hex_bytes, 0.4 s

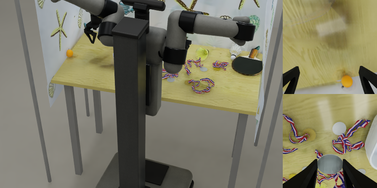R 178 1196 1842, -1 100 -1, -89 0 46, 37. L -226 1198 2033, 0 100 0, -52 0 -86, 89. Base. Camera 1332, 0 61 79, 100 0 0

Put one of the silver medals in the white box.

7C0D4D8748157B971CBAF80080080080080080002A800800800
